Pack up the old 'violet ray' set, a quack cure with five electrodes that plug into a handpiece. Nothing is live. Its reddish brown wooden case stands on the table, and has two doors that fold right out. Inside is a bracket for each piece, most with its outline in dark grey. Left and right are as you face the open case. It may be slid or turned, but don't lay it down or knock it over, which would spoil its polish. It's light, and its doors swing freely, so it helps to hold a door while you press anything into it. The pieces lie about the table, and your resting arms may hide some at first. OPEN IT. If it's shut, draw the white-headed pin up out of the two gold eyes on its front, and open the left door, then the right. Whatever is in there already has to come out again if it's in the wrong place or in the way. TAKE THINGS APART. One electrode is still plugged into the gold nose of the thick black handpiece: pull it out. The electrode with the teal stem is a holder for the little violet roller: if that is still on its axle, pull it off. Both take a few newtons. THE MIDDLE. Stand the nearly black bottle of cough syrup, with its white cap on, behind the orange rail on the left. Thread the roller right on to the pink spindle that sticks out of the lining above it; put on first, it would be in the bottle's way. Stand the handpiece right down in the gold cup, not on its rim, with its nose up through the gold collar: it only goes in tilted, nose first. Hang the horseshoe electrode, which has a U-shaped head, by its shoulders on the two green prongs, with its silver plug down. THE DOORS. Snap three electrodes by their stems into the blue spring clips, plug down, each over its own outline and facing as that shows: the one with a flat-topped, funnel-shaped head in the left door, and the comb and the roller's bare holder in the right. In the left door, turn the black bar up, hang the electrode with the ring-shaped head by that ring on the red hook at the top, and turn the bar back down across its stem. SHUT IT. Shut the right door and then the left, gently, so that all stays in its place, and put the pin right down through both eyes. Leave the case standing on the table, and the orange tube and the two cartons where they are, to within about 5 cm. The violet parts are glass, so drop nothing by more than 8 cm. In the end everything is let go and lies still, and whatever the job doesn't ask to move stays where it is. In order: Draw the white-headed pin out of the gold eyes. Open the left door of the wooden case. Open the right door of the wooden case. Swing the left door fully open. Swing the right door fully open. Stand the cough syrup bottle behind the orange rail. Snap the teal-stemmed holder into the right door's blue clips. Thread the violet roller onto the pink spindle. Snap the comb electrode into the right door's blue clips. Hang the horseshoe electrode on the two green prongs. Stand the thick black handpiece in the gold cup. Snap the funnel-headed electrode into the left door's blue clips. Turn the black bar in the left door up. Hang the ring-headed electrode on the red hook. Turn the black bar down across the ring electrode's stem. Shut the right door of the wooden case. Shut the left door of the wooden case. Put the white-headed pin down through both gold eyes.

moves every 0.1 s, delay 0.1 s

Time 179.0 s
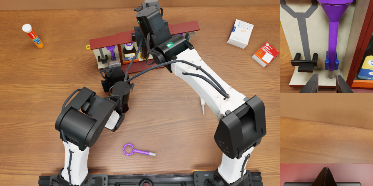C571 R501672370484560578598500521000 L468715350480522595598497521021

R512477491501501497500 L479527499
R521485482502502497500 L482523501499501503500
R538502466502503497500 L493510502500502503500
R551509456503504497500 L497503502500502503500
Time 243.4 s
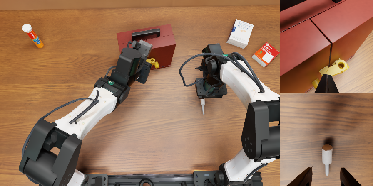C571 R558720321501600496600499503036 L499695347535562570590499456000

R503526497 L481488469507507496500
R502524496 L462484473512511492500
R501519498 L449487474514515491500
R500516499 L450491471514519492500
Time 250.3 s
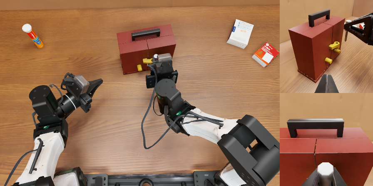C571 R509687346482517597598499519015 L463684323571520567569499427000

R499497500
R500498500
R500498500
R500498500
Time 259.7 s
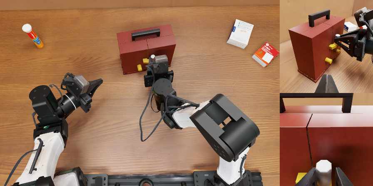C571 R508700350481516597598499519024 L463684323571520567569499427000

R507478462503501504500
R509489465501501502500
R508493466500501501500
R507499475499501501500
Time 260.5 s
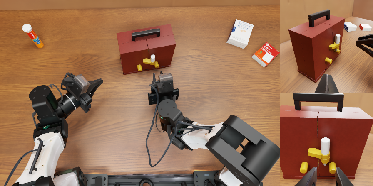C571 R511697335482516597598497519024 L463684323571520567569499427000

R501498496
R501498496
R501498496
R500498497
R500499498
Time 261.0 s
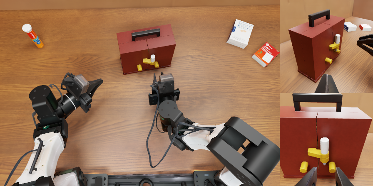C571 R512696334481516597598498519024 L463684323571520567569499427000

hold
hold
hold
hold
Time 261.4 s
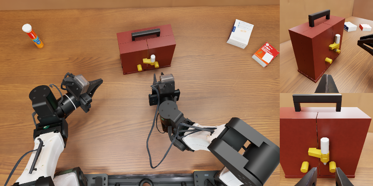C571 R512696334481516597598499519024 L463684323571520567569499427000

R500500500500500500540 L500500500500500500540
R500500500500500500540 L500500500500500500540
R500500500500500500540 L500500500500500500540
R500500500500500500532 L501500500500500500540
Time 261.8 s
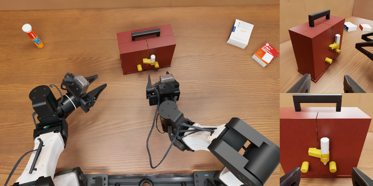C571 R512696334481516597598499519075 L463684323571520567569499427049

R500500500500500500520 L500500500500500500540
R500500500500500500506 L500500500500500500528
L500500500500500500513
hold
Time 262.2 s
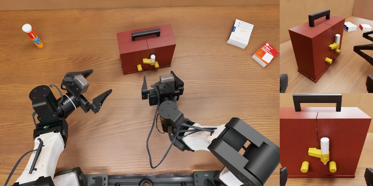C571 R512696334481516597598499519095 L463684323571520567569499427096

hold
hold
hold
hold
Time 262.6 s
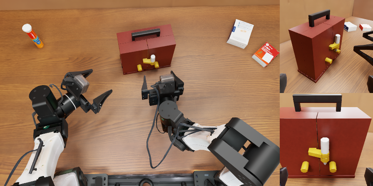C571 R512696334481516597598499519095 L463684323571520567569499427096

hold
hold
hold
hold
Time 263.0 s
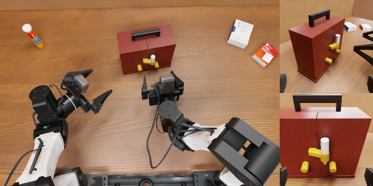C571 R512696334481516597598499519095 L463684323571520567569499427096

hold
hold
hold
hold
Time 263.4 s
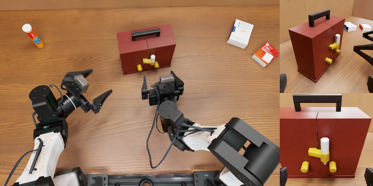C571 R512696334481516597598499519095 L463684323571520567569499427096

done
